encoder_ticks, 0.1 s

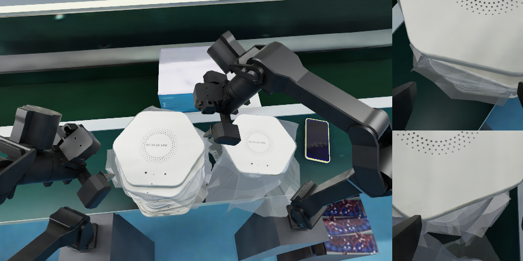R joints 39 85 83 -67 -21 -49, 214 -50 225, 3 50 -86, 100 3 5, 74. L joints -27 41 59 -78 12 24, 120 203 223, 35 -41 -84, -80 -59 -4, 75. Camera -124 2 764, 50 -4 -86, -9 -100 0
2496,3015,2997,1288,1804,1489,74,1742,2514,2721,1164,2188,2323,75

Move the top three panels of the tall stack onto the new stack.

2488,3056,3034,1245,1811,1419,67,1763,2515,2714,1138,2197,2368,67
